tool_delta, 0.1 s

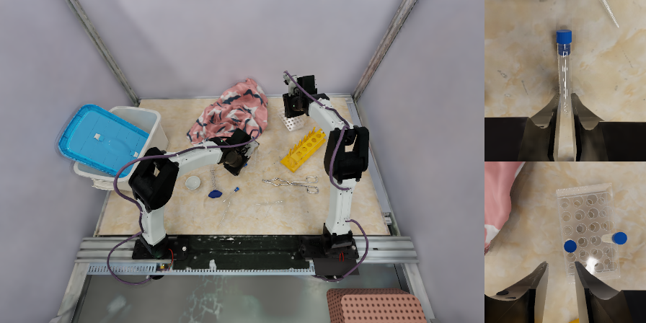R 186 756 665, -23 72 65, 95 1 32, 26. L -51 837 415, 25 93 26, 74 -1 -68, 10. Camera 859, -3 87 48, 100 3 0

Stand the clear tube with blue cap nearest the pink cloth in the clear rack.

R494471457511497508518 L520498460494517502490
